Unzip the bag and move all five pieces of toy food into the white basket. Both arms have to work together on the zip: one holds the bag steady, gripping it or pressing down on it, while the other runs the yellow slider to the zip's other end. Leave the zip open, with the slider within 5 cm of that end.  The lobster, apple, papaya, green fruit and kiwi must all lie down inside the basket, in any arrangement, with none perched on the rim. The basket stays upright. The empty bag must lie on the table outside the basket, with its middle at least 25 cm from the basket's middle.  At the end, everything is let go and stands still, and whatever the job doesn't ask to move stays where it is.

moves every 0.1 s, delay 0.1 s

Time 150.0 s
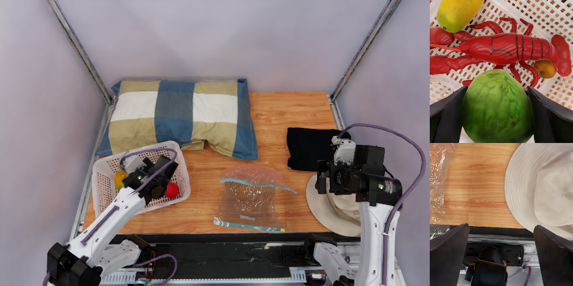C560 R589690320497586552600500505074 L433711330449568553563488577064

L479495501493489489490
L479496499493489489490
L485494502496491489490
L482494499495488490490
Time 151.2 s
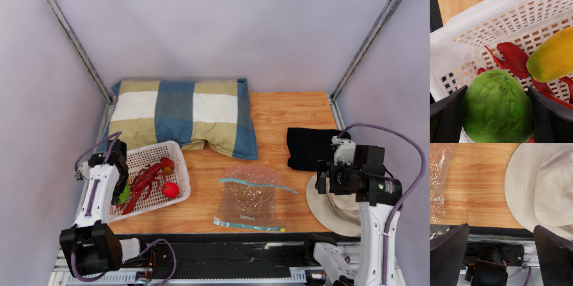C560 R589690320497586552600500505074 L405719317447584494509513599064

L494518500503487496490
L498516503504491496490
L500518506505495497490
L501516511507497497490
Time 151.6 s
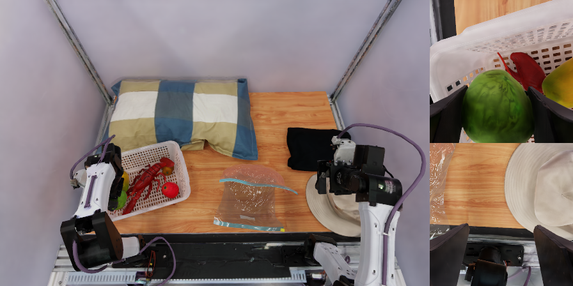C560 R589690320497586552600500505074 L402724314449585483497518598064

L501516512508498498490
L501514513508498498490
L502511514508498498490
L502509514507499498490
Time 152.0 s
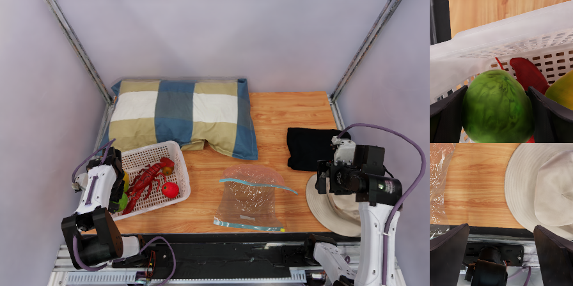C560 R589690320497586552600500505074 L401730313450585483496518598064

L503508513507499497490
L503507512506499497490
L503507511506499497490
L504506511506499497490
